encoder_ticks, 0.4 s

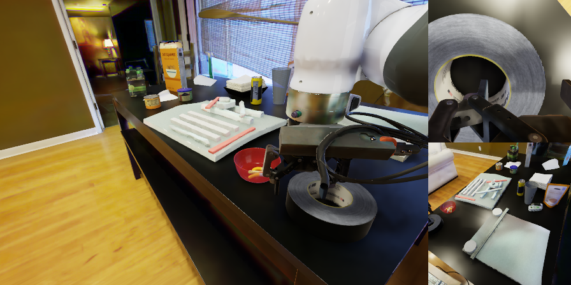R joints 23 20 0 -156 -18 177 91, 341 178 42, 1 1 -100, 76 65 1, 83. Camera 180 503 337, 71 -53 -46, -62 -78 -6
2307,2280,2049,274,1839,4064,3088,83

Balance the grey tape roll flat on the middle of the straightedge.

2313,2308,2046,295,1835,4066,3100,83
